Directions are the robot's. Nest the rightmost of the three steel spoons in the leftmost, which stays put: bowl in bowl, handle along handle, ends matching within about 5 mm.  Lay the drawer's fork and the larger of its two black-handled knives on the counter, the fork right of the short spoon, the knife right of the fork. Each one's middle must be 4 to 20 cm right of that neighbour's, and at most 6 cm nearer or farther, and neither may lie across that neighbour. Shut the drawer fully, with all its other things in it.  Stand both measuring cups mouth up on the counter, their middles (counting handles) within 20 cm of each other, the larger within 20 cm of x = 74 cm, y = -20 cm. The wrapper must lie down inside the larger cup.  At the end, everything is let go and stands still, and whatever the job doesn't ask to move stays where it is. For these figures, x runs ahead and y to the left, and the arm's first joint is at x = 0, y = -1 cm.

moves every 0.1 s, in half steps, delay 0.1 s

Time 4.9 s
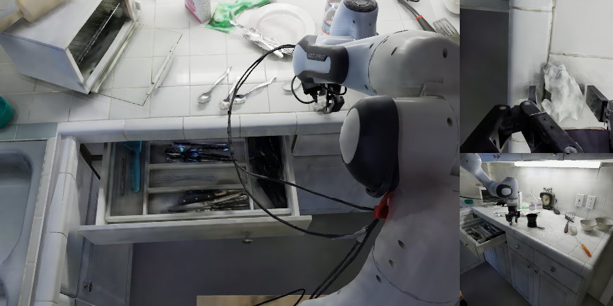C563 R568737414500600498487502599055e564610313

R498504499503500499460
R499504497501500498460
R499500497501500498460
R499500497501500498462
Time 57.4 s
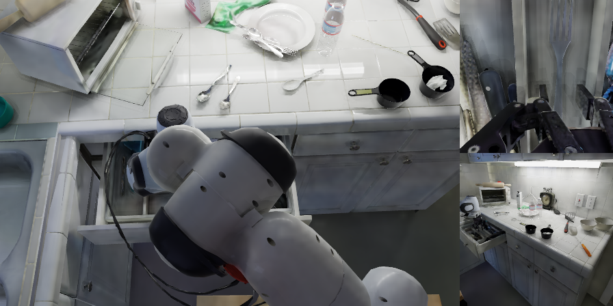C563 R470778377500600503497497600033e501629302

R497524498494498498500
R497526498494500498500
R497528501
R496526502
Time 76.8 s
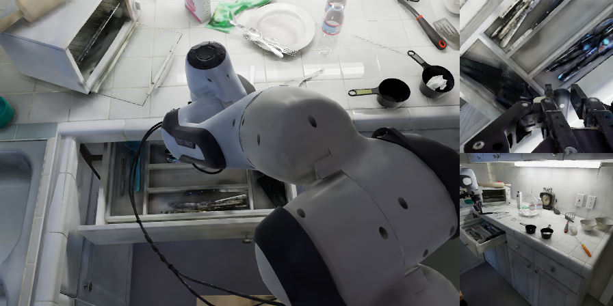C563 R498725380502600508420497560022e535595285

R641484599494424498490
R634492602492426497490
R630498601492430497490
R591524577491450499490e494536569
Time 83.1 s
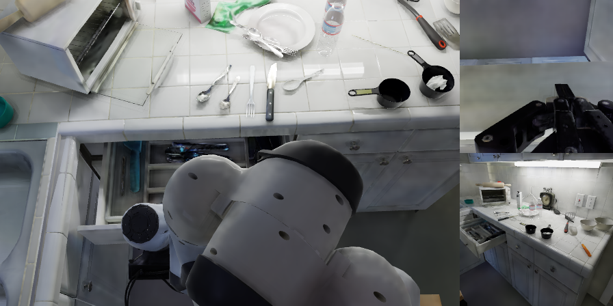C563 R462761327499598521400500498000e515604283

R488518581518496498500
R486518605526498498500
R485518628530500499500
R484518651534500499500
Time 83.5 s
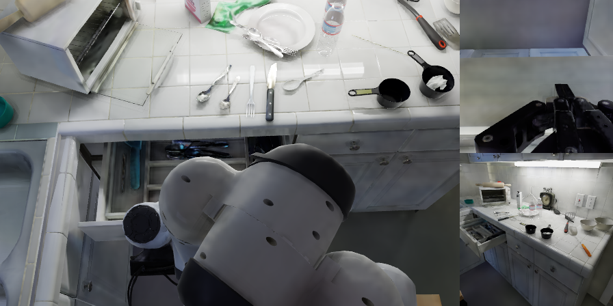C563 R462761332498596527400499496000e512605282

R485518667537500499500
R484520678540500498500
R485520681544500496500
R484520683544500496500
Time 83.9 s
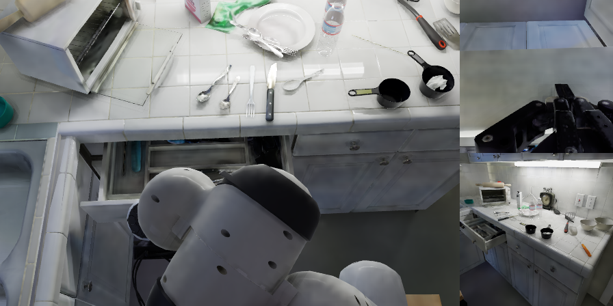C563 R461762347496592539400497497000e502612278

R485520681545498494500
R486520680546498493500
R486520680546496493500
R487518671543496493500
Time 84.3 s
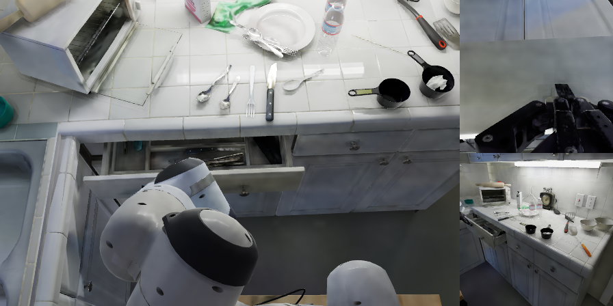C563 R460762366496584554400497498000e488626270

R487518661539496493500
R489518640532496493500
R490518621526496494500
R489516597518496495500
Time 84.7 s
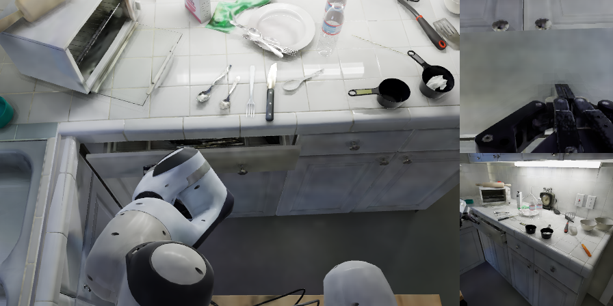C563 R459763381497576565400498498000e479642266

R491514581512496496500
R492514572508498498500
R491512569506498499500
R492512568
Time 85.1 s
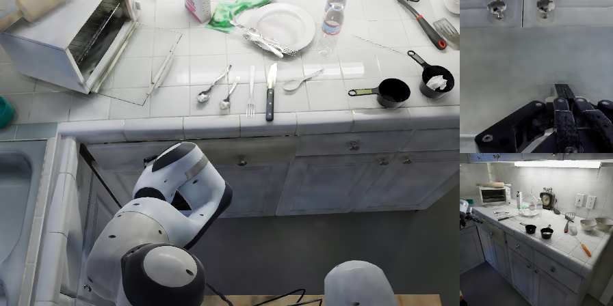C563 R459763389498572569400500497000e477649268

R492512568
R493512560504498498500
R494512552505496496500
R494512544505496496500
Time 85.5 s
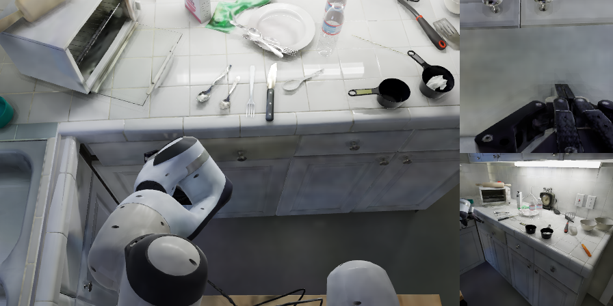C563 R459763393497572569400498498000e478650271

R493512539506496495500
R494512537505496493500
R494512537505496493500
R495510535505496493500
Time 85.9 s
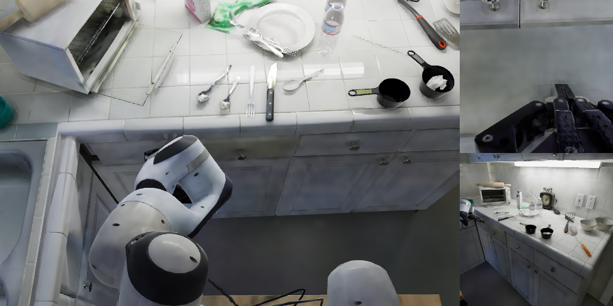C563 R458763394497572569400498498000e478650272

R495508528505496496500
R495506521
R497506515e498508506
R495502514e501504506
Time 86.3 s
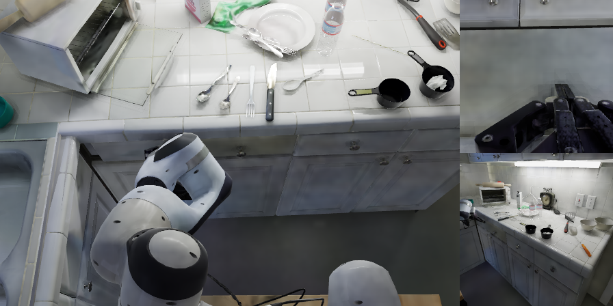C563 R458764396497572570400499497000e478652274

R498498513
R503494514
R504492515
R505492513
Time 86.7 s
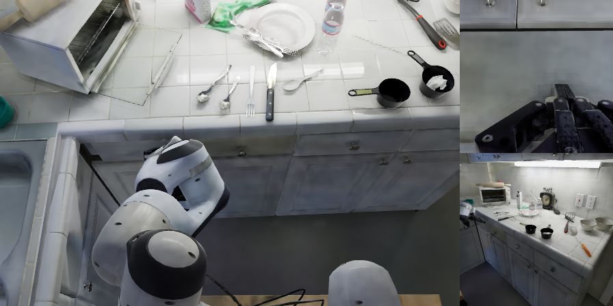C563 R457766396496571570400499495000e477653273

R505492513
R505492513
R504492515
R504492515
R506482487501502498528
R507472461501502498528
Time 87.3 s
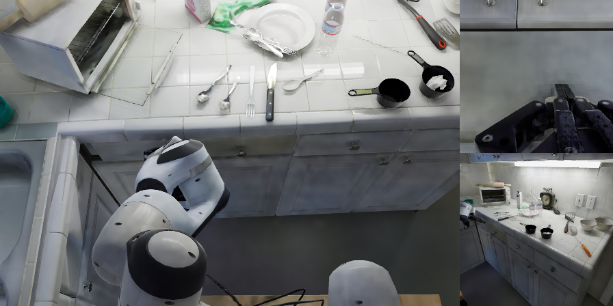C563 R457766396496571570400499495001e477653273

R509458424501502498540
R512448387501502498540
R512450377498502499540
R514458381497504501540
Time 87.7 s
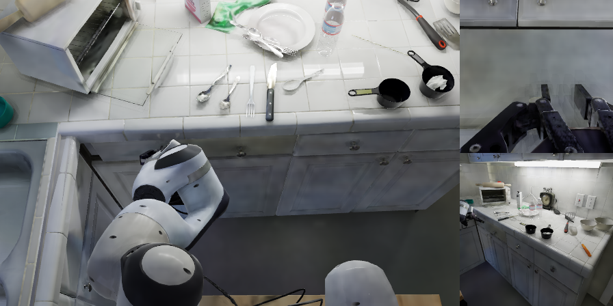C563 R457761391496570572400501494034e477651267

R518472413496506502540
R521482444496506502537
R521488466496506502528
R517492475496506502519
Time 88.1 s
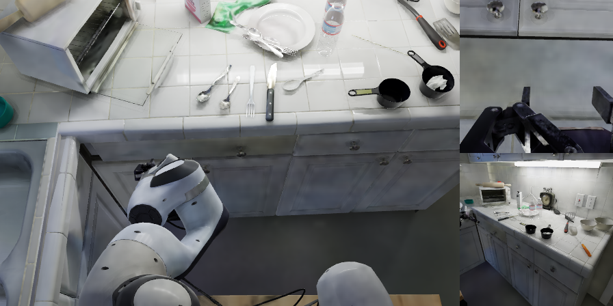C563 R457758381496570572400501493066e477647256

R511492476496506502510
R508494474496506502500
R505494475496504502500
R503496478
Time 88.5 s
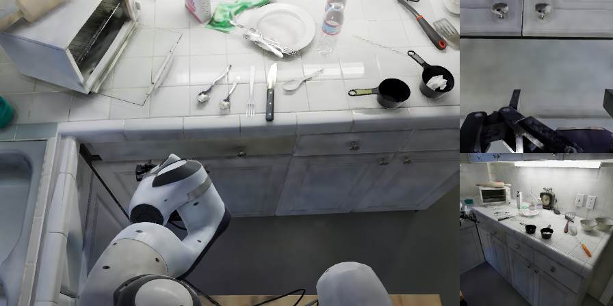C563 R458757380497570571400501495085e478646256

R503500485
R502502494
hold
R499502504
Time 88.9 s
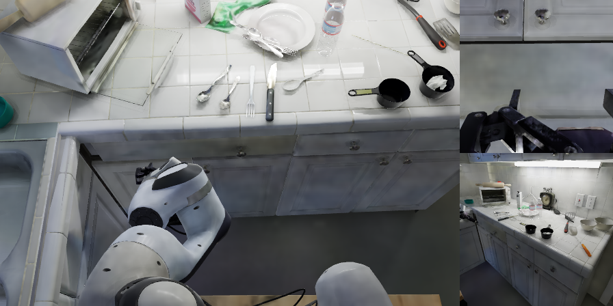C563 R459757377498571571400500496085e479643255

R498502506
R498502506
R498502506
R498502506
R498502506
R498502506
R497502505
R497502505
R497502505
R498502503
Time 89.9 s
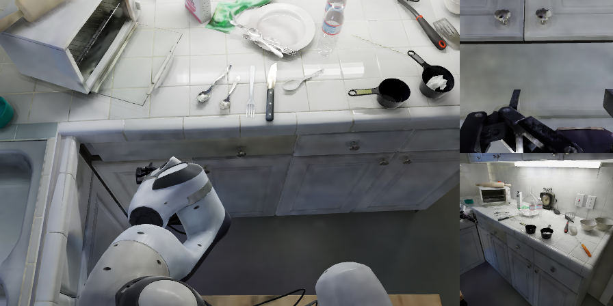C563 R459757377498571571400500497085e479643255

hold
hold
hold
hold
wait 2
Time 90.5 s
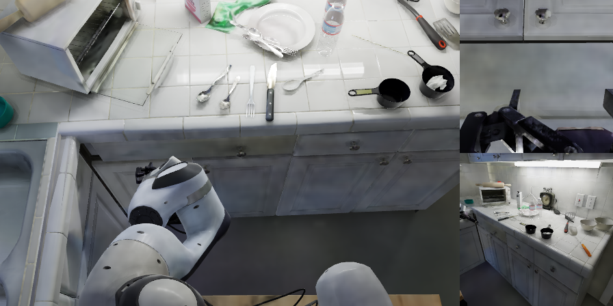C563 R459757378498571571400501496085e479643255

hold
hold
hold
hold
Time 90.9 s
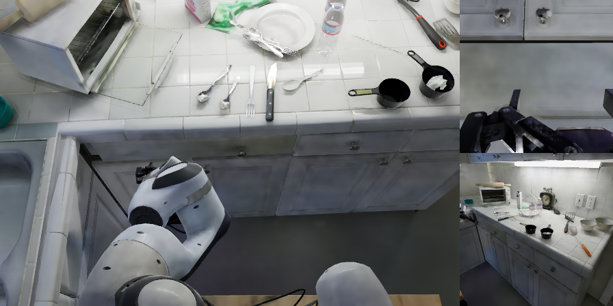C563 R459757378498571571400501496085e479643255

hold
hold
hold
hold
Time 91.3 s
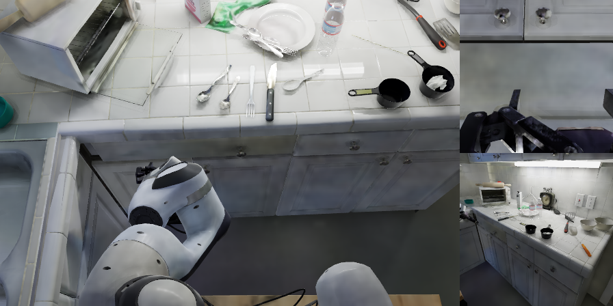C563 R459757378498571571400501496085e479643255

done
